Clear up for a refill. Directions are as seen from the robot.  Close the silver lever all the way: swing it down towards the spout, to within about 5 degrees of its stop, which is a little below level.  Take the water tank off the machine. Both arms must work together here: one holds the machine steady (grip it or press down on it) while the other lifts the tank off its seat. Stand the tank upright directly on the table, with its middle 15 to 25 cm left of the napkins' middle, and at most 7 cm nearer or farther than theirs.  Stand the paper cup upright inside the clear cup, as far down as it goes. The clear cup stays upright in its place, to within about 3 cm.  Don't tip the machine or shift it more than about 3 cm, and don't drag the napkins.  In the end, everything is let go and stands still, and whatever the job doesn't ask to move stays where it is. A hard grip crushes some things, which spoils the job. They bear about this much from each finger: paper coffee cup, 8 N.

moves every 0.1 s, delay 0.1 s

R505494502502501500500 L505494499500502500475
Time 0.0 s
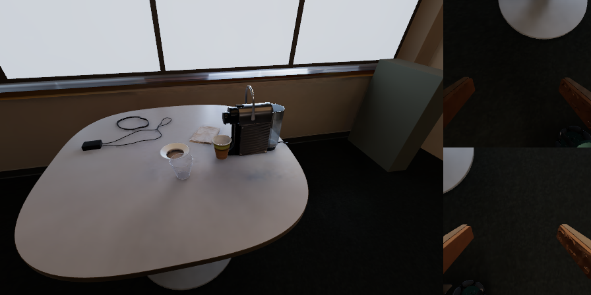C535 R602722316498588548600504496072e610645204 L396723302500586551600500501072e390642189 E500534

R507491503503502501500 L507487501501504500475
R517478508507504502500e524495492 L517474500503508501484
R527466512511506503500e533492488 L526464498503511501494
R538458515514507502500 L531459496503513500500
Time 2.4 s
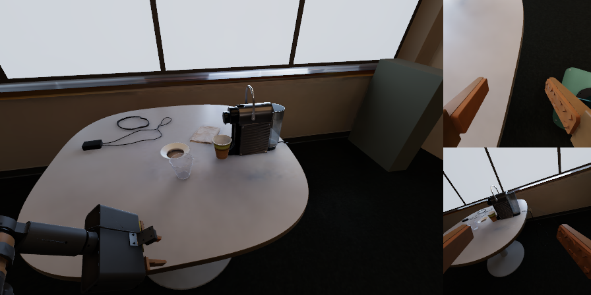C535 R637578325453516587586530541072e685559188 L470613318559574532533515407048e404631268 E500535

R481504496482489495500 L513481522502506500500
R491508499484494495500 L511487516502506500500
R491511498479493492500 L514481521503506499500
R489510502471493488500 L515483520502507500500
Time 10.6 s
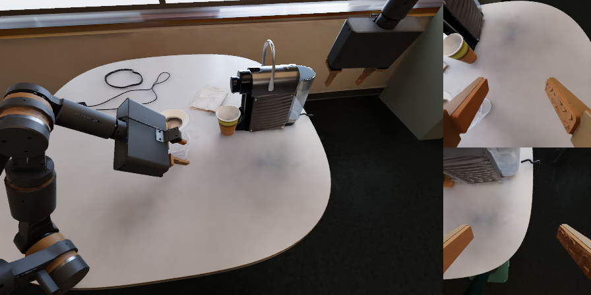C550 R578578368498597522600500507072e620500286 L479599328563573527519519404048e410615280 E500550

B519496503
B519496504
B519496504
B519495504
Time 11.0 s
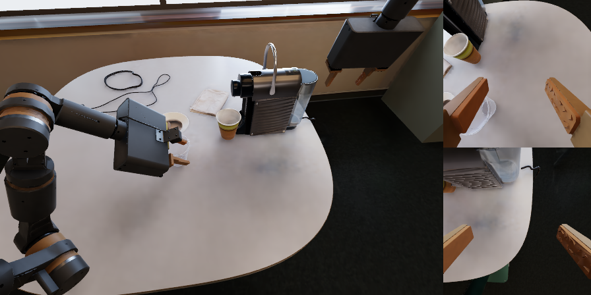C550 R578578368498597522600500507072e620500286 L479599328563573527519519404048e410615280 E500550

B519495503
B519495503
B519496503
B518496503
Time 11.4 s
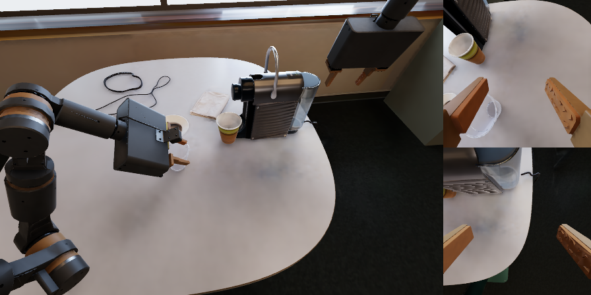C550 R578578368498597522600500507072e620500286 L479599328563573527519519404048e410615280 E500550

B518496503
B518496503
B519496503
B519496504
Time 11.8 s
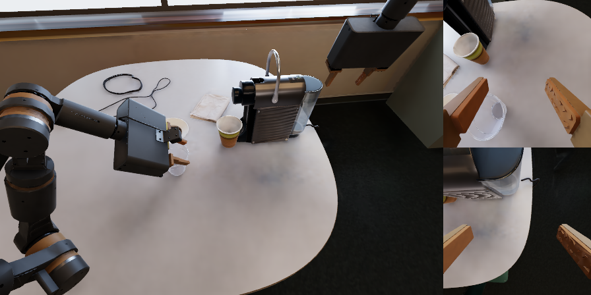C550 R578578368498597522600500507072e620500286 L479599328563573527519519404048e410615280 E500550

B519495503
B519495503
B519495503
B519496503
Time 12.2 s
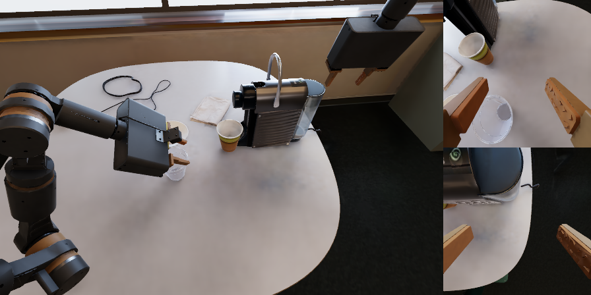C550 R578578368498597522600500507072e620500286 L479599328563573527519519404048e409615280 E500550

B519496504
B519496504
B518496503
B518496503
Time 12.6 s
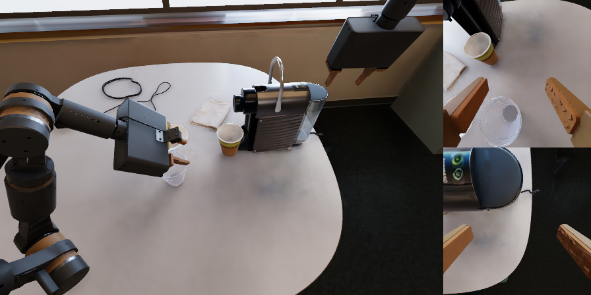C550 R578578368498597522600500507072e620500286 L479599328563573527519519404048e410615280 E500550

B518496503
B519495503
B519495504
B519495504
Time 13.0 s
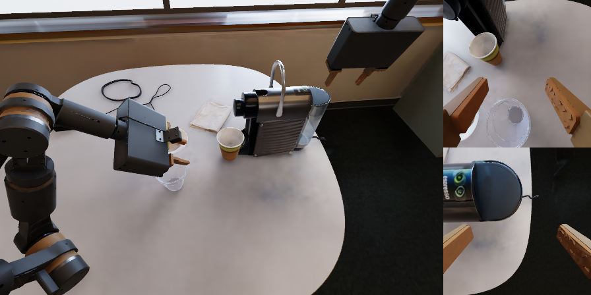C550 R578578368498597522600500507072e620500286 L479599328563573527519519404048e410615280 E500550

B519496503
B519496503
B519496503
B519496503
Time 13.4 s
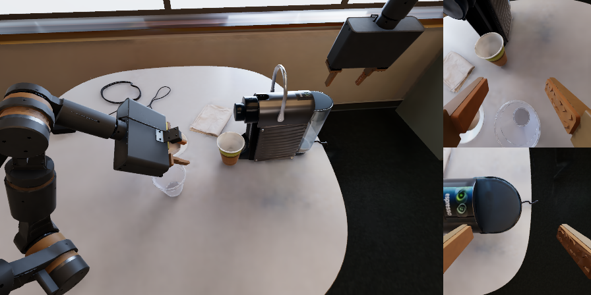C550 R578578368498597522600500507072e620500286 L479599328563573527519519404048e410615280 E500550

B519496503
B518495503
B518495504
B518495504
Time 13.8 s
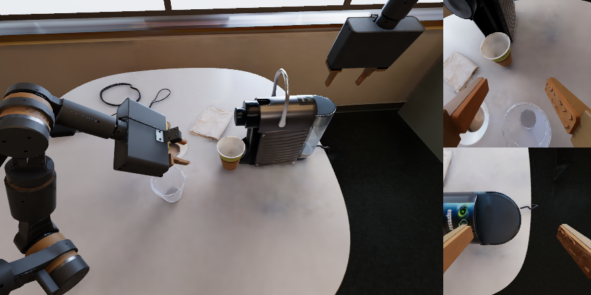C550 R578578368498597522600500507072e620500286 L479599328563573527519519404048e410615280 E500550

B519496503
B519496503
B519496503
B519496504
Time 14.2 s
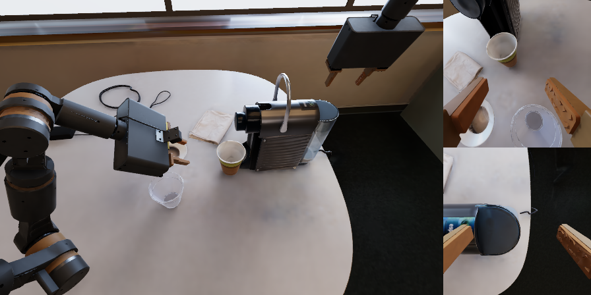C550 R578578368498597522600500507072e620500286 L479599328563573527519519404048e410615280 E500550

B519496504
B519496503
B519495503
B514496502
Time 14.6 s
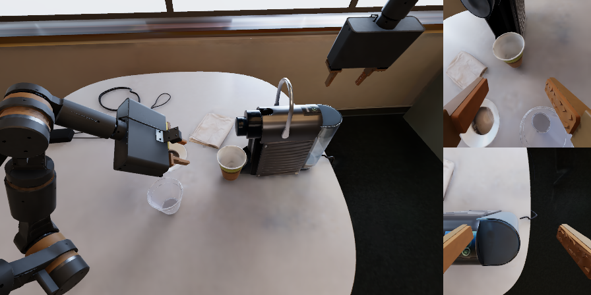C550 R578578368498597522600500507072e620500285 L479599328563573527519519404048e410615280 E500550

B509497501
hold
hold
hold
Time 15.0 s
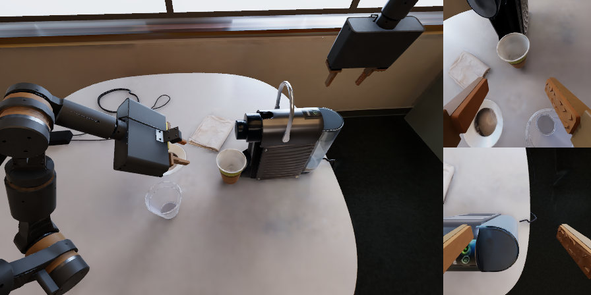C550 R578578368498597522600500507072e620500286 L479599328563573527519519404048e410615280 E500550

hold
L504503500500500500477
L509506501500500500477
L520515502500500500486
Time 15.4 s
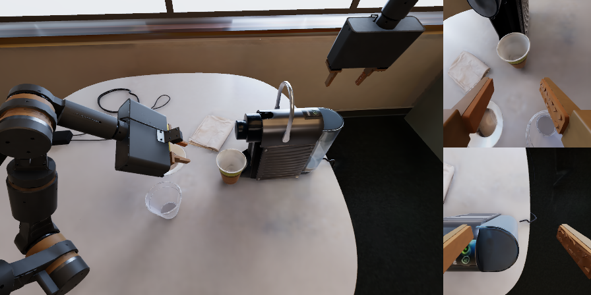C550 R578578368498597522600500507072e620500286 L481600328563573527519519404029e411616279 E500550

L529521502
L535526501
L539529502
L536527502
